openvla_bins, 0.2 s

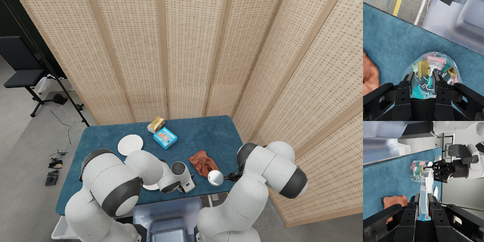R 289 369 973, -95 19 25, -31 -63 -71, 12. L 33 420 1016, 15 56 82, -84 51 -19, 30. Camera 1108, 3 -65 -76

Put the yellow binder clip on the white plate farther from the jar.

128 128 128 128 128 128 0 128 129 129 128 128 128 90
